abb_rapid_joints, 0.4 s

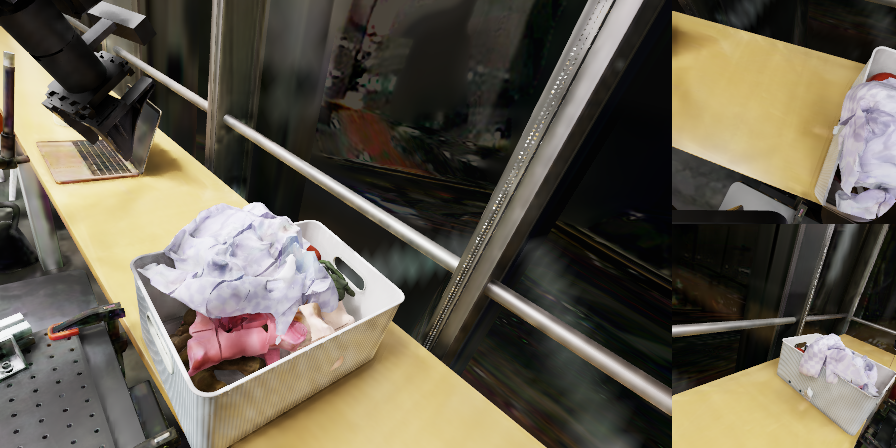R joints 29 107 131 -75 1 2, 364 198 326, 56 29 -78, 44 -90 -2, 68. Camera 281 -387 560, 62 62 -49, 77 -60 22
MoveAbsJ [28.5,106.9,131.1,-75.3,0.6,2.3], vmax, fine, tool0;
g_MoveTo 68.2;

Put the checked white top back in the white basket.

MoveAbsJ [34.0,108.1,133.0,-78.2,4.1,6.0], vmax, fine, tool0;
g_MoveTo 68.7;
